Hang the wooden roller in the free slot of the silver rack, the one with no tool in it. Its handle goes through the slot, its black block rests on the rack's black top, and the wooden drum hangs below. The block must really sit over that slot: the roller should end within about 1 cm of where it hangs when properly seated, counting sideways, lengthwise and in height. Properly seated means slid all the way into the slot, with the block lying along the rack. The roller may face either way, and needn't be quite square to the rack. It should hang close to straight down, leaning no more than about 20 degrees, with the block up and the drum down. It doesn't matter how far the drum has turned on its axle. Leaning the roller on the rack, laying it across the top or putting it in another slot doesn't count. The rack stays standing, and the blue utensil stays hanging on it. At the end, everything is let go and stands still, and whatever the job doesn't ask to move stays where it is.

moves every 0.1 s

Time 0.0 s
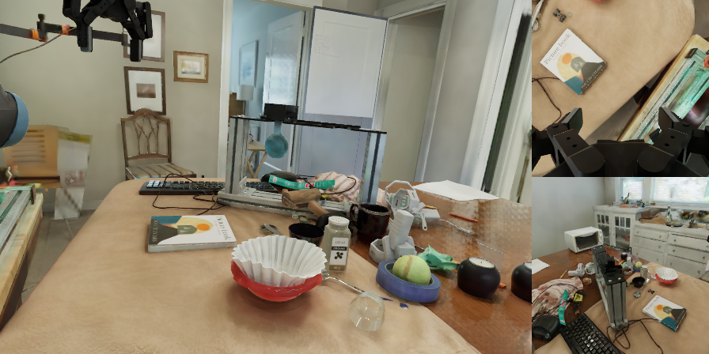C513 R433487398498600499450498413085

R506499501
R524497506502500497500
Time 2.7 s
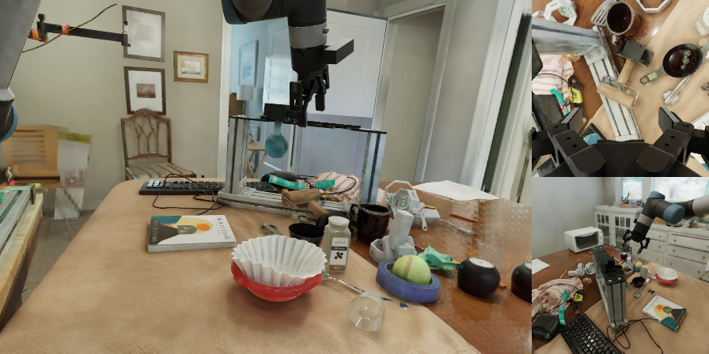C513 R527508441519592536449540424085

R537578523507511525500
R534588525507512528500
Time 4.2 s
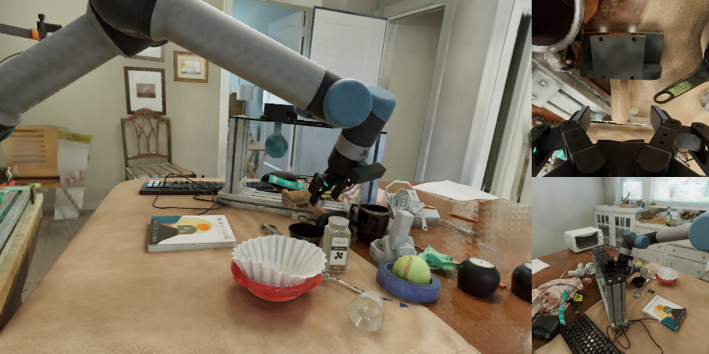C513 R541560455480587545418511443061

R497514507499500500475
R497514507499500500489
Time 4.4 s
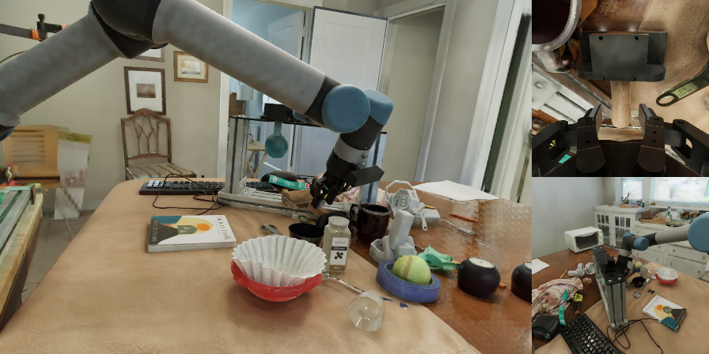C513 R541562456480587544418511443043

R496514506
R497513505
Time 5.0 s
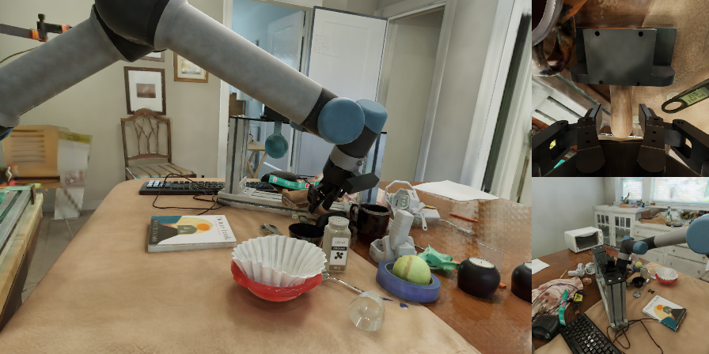C513 R540566459481588544419511443042

R498506502
R499504501
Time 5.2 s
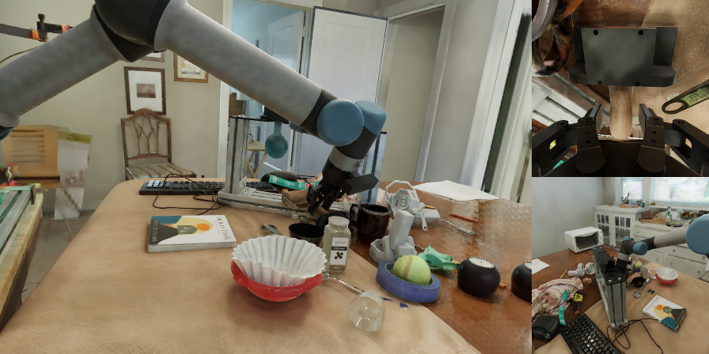C513 R540567459481588544418511443042

R499504501
R499502500500500501460
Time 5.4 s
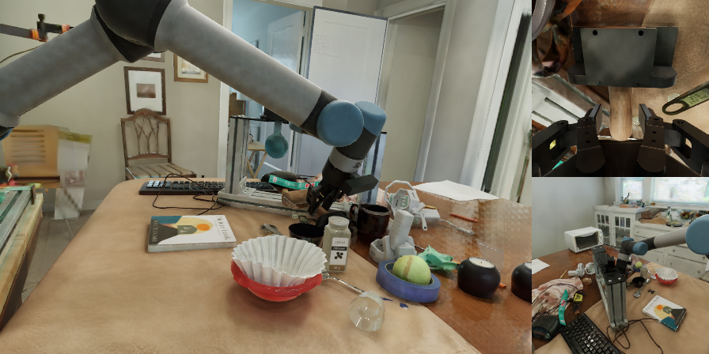C513 R540567459480588544418510443042

R499501500500500501460
R499501500500500500460
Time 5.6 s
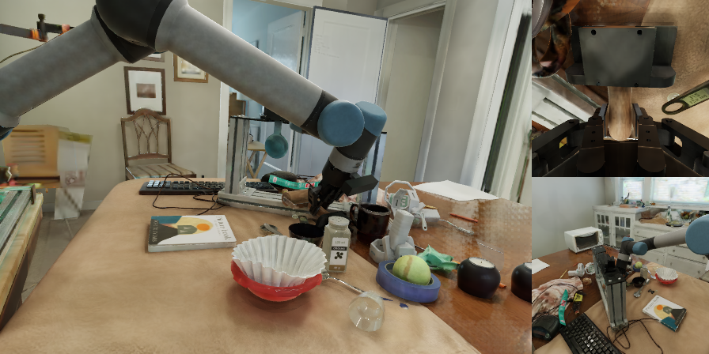C513 R540567459480587544418510443026

R500500500500500500474
R500500499500500500474
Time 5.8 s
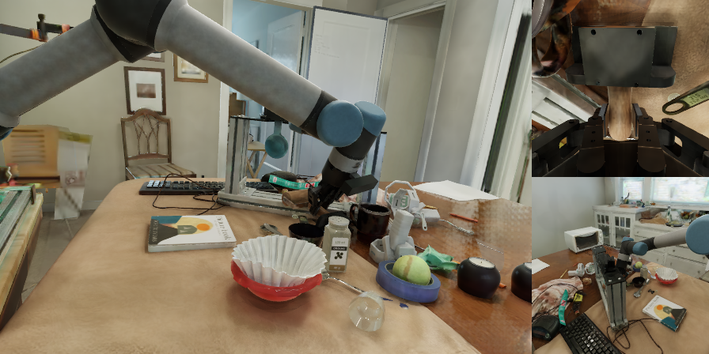C513 R540567459480588544418510443026

R500500499500500501474
R496498498
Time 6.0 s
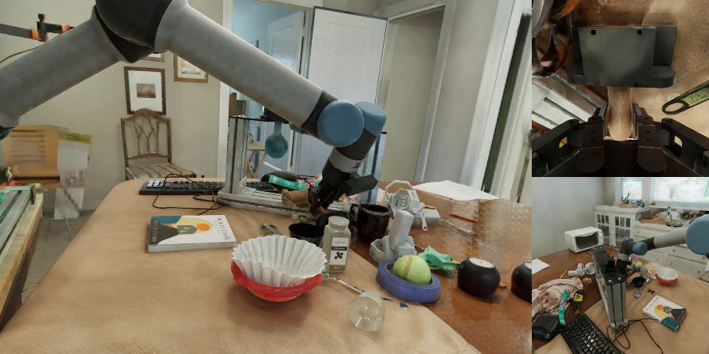C513 R540567459480587544418510443026

R492496498
R490493497
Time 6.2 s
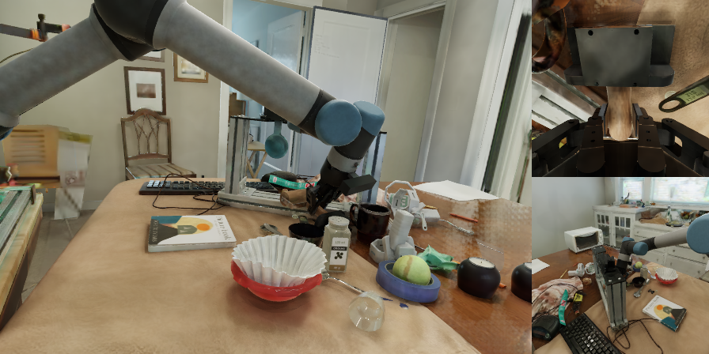C513 R538567459480587544419510443027

R491491497
R492489497
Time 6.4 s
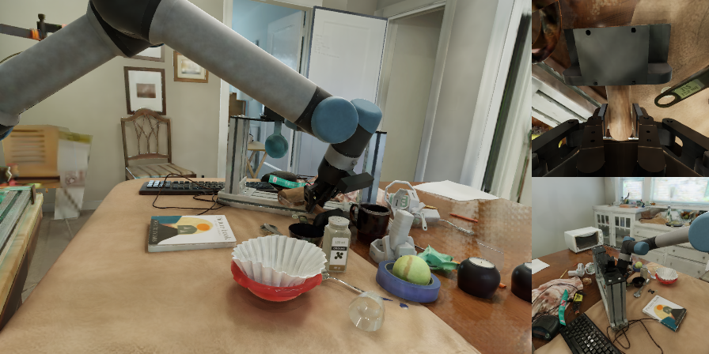C513 R537566459480587544419510443027

R493488496
R496485497
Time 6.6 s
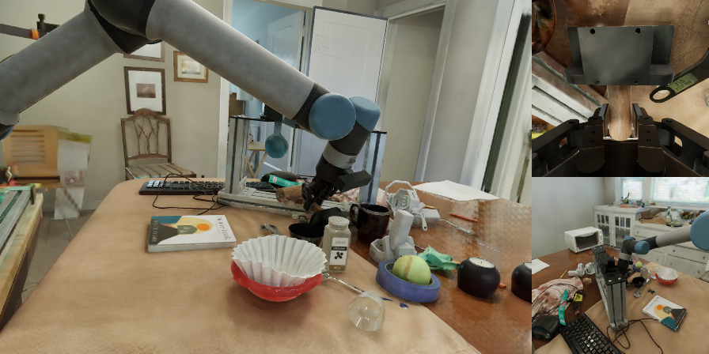C513 R535564459479587544419510443027

R497484497
R498483498
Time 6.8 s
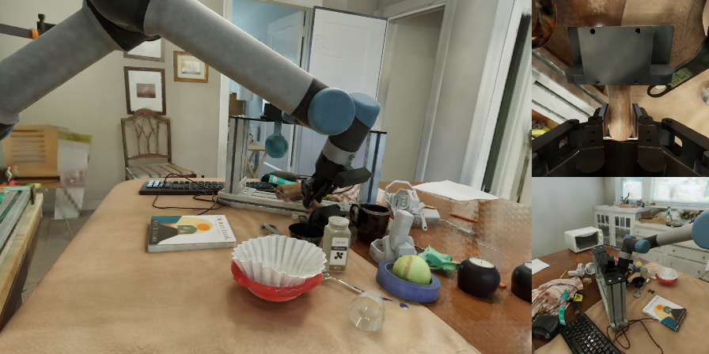C513 R535562458479587544418510443027

R499483498
R500483498
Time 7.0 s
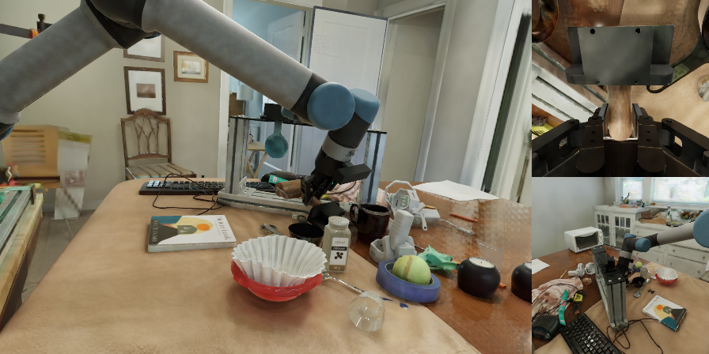C513 R534560458479587544418509443027

R500483498
R501482498
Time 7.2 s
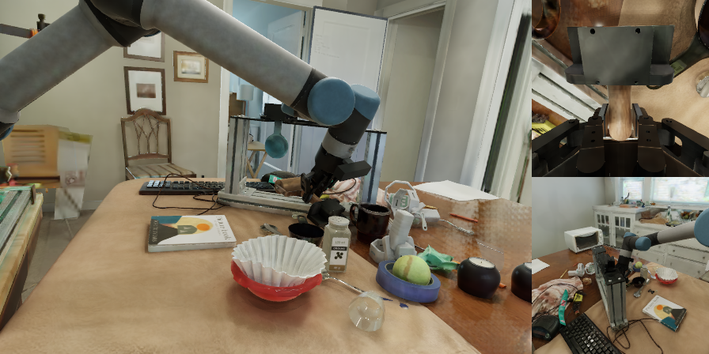C513 R534558458479587544418509443027

R501481498
R502486498
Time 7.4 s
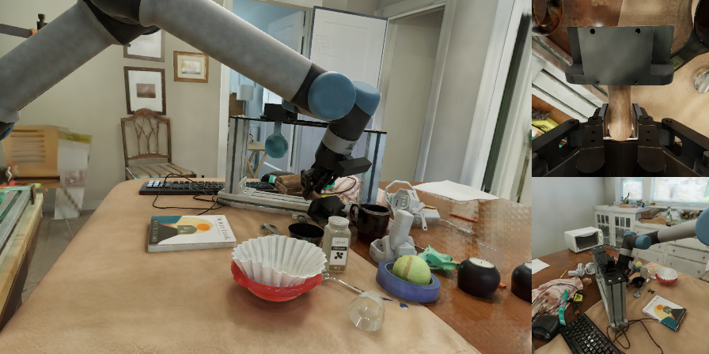C513 R534556458479587544418509443027

R502490498
R502493498
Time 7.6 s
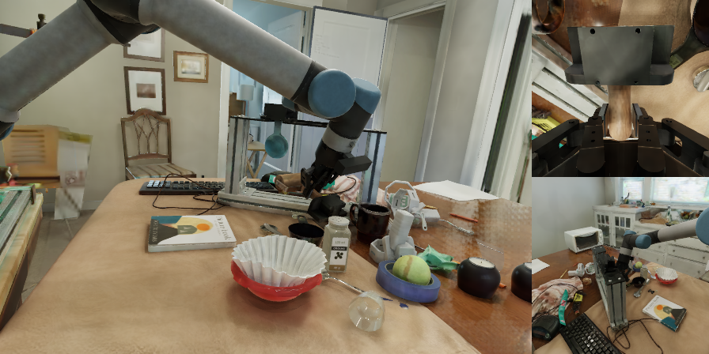C513 R534556458479587544418509443027

R502494498
R502494499
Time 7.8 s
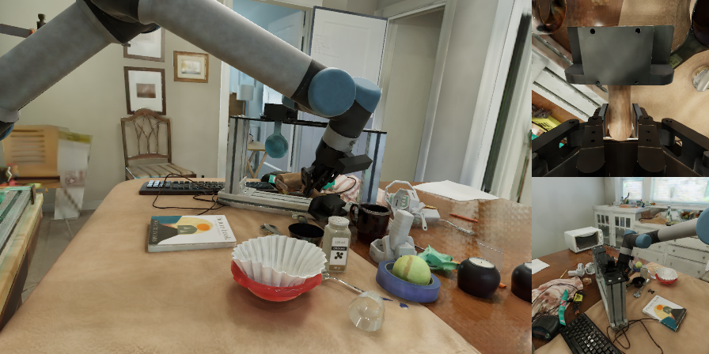C513 R534555458479587544418509443027

R501496499
R501497500
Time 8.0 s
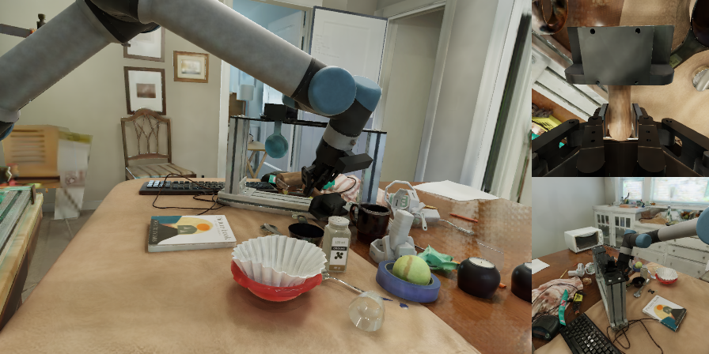C513 R534555458480587544418510443027

R500498500
hold
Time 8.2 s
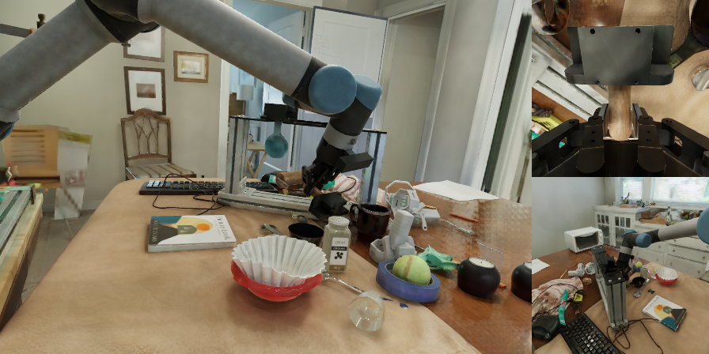C513 R534554458480587544418510443027

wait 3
R500496497500499499490
R500491495500499498490
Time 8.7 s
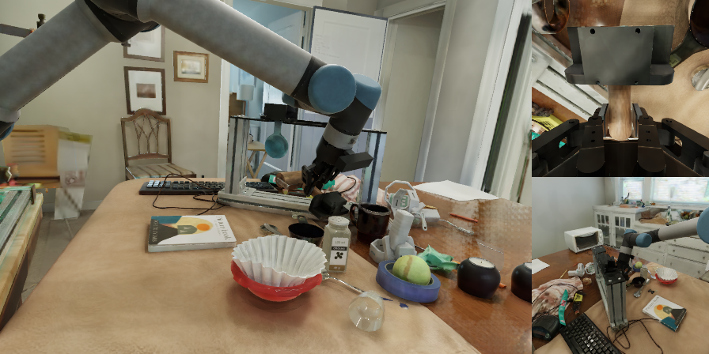C513 R534553457480588544419510443027

R500487493501497495490
R500487493502496493490
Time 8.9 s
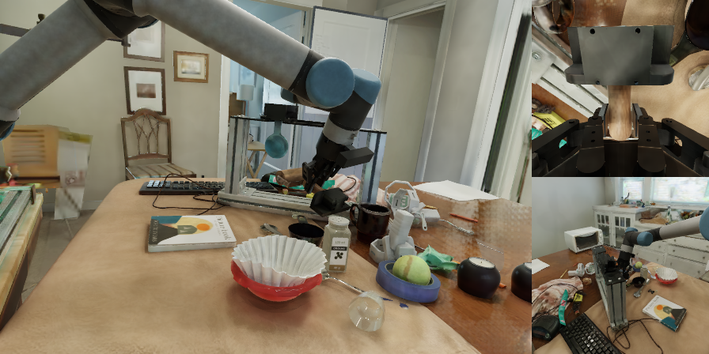C513 R534551456482588544420513441027

R502487492502492489490
R503487493503491487490
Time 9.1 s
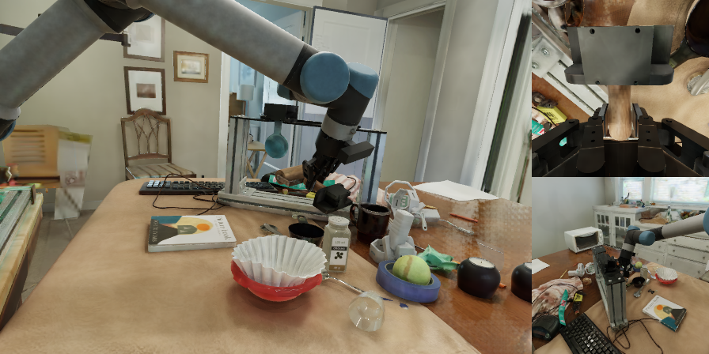C513 R535549455486588545424520438027

R504488494503489484490
R504489494504488483490
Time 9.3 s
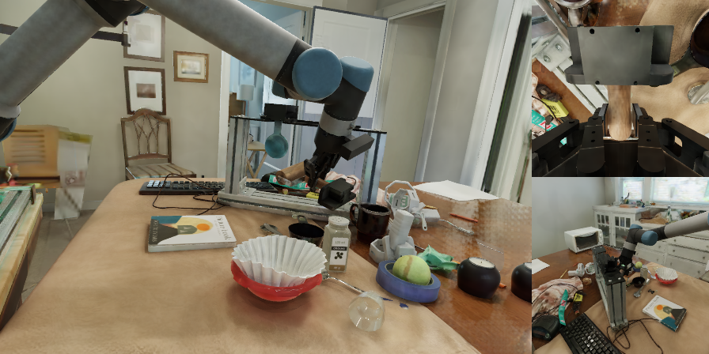C513 R536547454492589546431528433027

R504490495504487482490
R504491496504487483490
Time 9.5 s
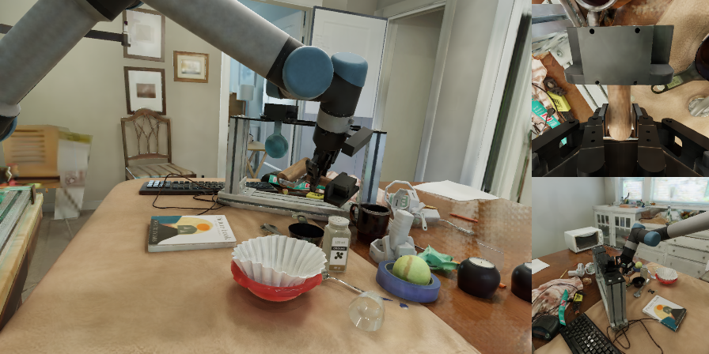C513 R536545453497588547439535429027

R504492497504488483490
R505491497504488482490
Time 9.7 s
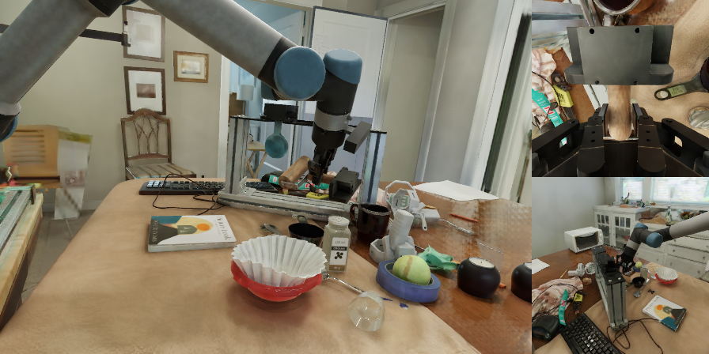C513 R537543452504587549451545425027

R504492497504488482490
R505492497504487482490
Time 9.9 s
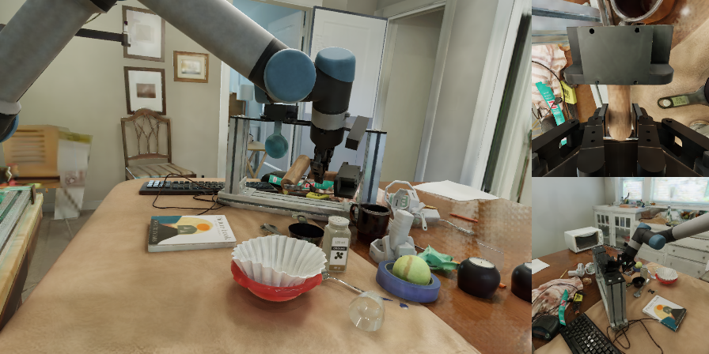C513 R538542452510585552463552423027

R505492497504487482490
R505492498504487482490
